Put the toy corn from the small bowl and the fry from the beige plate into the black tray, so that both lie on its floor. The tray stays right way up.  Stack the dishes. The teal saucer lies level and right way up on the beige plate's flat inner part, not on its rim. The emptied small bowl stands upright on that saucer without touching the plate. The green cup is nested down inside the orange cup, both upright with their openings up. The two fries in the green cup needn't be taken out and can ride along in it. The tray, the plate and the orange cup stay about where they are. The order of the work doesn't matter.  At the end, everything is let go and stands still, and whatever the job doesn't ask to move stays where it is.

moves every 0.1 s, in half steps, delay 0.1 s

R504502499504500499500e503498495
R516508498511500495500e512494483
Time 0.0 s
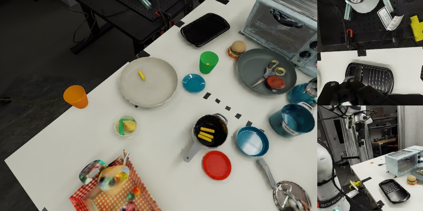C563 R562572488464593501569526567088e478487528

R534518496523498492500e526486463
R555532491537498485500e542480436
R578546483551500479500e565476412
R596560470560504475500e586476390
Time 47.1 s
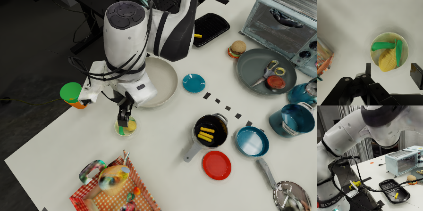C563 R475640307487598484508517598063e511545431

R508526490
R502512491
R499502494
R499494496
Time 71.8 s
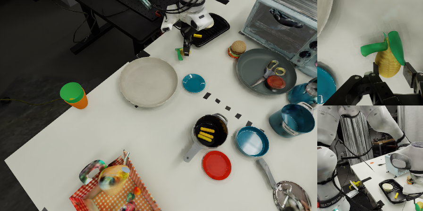C563 R535656397507600498523500597043e538505475

R507524488
R507520486
R507520486
R507518488
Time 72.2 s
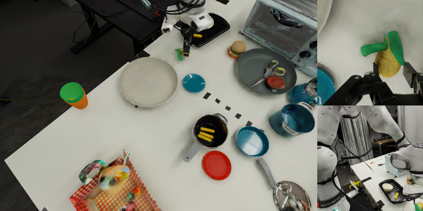C563 R535657397506600498522500597043e539506475

R505518488
R502514491
R501508494
hold
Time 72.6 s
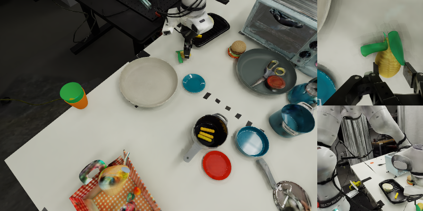C563 R535659396506600498524500597043e540508474

hold
R500496502
R500494502
R501496504
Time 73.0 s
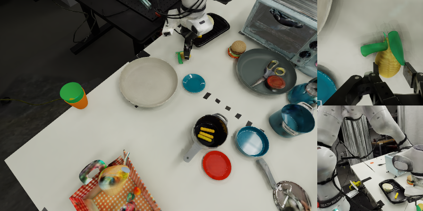C563 R535660396506600498524500597043e541509473

R501496504
R501496504
R501496504
R501496504
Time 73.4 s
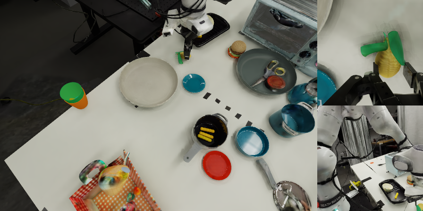C563 R535660396506600498523500597043e541508473

R501496504
R501496504
R501496504
R499496504
R499498504
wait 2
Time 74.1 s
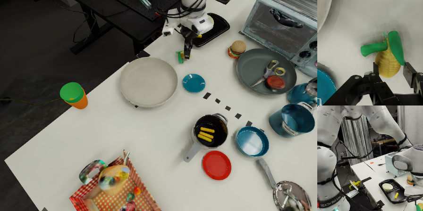C563 R536659396507600498523500597043e540508473

hold
hold
hold
R498500499500500500520
R498500499500500500520
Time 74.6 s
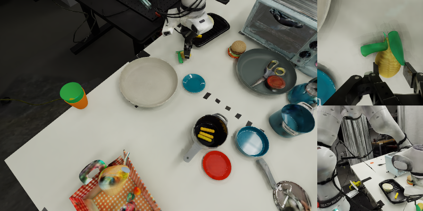C563 R536659396507600498523500597043e540508473

R498500499500500500520
R498500499500500500512
hold
hold
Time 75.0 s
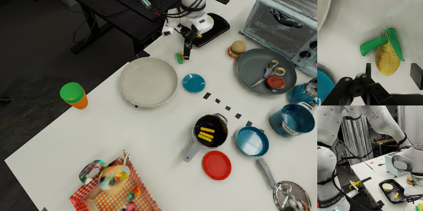C563 R536659396507600498523500597062e540508473

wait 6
R502482500
R502462500
R504442491493502504500
R509430487485504508500
R517442477472510513460
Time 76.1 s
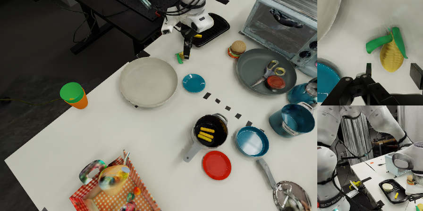C563 R535655394507600496523502597062e539506475

R522458466462514520460
R522478457456516523461
R523490449453518526471
R521498441449518527480
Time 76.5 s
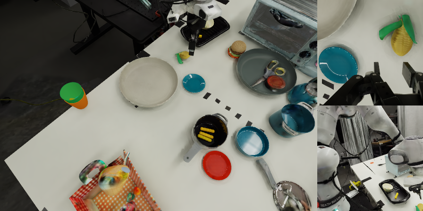C563 R538647389501598480526519595036e540504481

R519506436447520527489
R522510431447518527500
R524510428448518525500
R522510437456514521500
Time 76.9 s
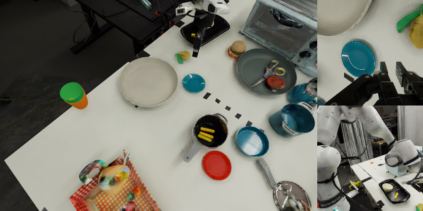C563 R541646382489591459530542586020e550511485

R519508442463512517500
R517502444468508514500
R516496447472508511500
R517494451473506509500
